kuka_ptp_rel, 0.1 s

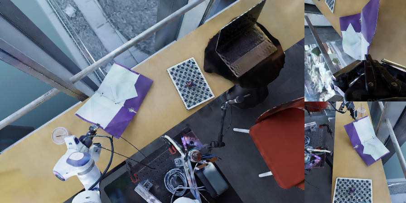R joints 59 54 -36 -104 -36 142 35, 630 156 158, 38 -64 -67, -34 57 -75, 2. Camera 425 -52 1430, 12 -10 -99, -54 -84 1

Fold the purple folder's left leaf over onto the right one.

PTP_REL {A1 0.19, A2 -0.15, A3 0.04, A4 -0.26, A5 -0.12, A6 -0.02, A7 0.28}
GRIP(0.2)
